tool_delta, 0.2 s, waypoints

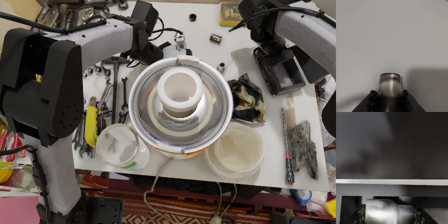R 315 568 374, 59 79 17, 22 4 -97, 36. L 9 579 323, 66 75 -7, -9 -1 -100, 22. Camera 600, -4 94 33, 100 4 0

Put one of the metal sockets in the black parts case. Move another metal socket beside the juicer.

R500500500500500500513 L500500500500500500518
